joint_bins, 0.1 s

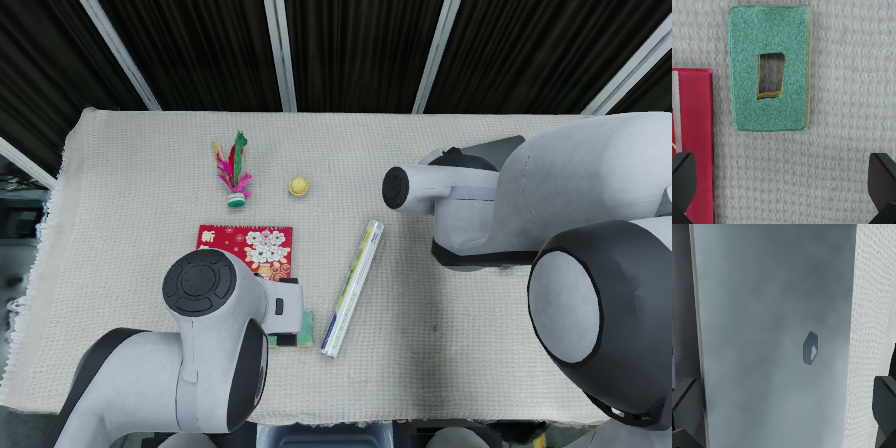R joints -5 23 7 -133 -87 128 13, 524 -367 68, 24 -75 -62, 19 -59 78, 85. L joints 5 -43 -46 -173 -41 131 43, 246 107 150, 0 0 -100, -100 1 0, 85. Camera 156 -15 849, 37 -2 -93, -2 -100 1

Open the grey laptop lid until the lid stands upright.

128 128 128 128 128 128 128 255 128 128 128 128 128 128 128 255
